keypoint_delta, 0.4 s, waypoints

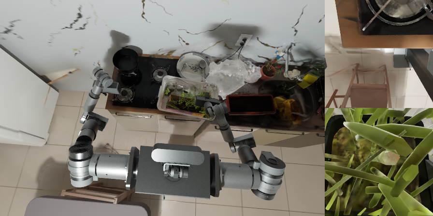R 301 1181 496, 11 77 63, 98 0 -18, 60. L -339 1143 496, -1 100 0, 99 1 -10, 80. Camera 1308, 0 94 33, 100 0 0

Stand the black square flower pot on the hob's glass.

R500425508493500494484500507
